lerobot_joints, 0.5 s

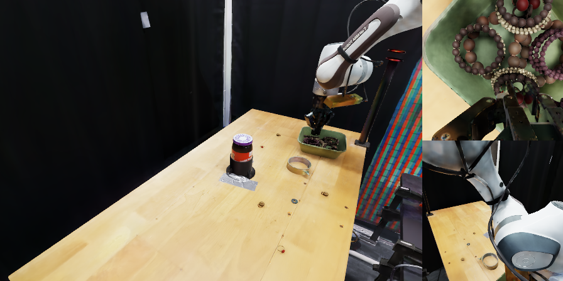R joints -21 28 -5 -118 6 145 3, 525 -258 55, -2 0 -100, 55 83 -1, 18. Camera 357 658 484, 55 -67 -50, -78 -63 -1
{"j1.pos": -20.6, "j2.pos": 28.0, "j3.pos": -5.1, "j4.pos": -117.7, "j5.pos": 5.8, "j6.pos": 145.0, "j7.pos": 2.8, "grip.pos": 21}

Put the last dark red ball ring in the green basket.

{"j1.pos": -20.7, "j2.pos": 30.1, "j3.pos": -5.0, "j4.pos": -115.7, "j5.pos": 7.0, "j6.pos": 146.4, "j7.pos": 2.3, "grip.pos": 0}
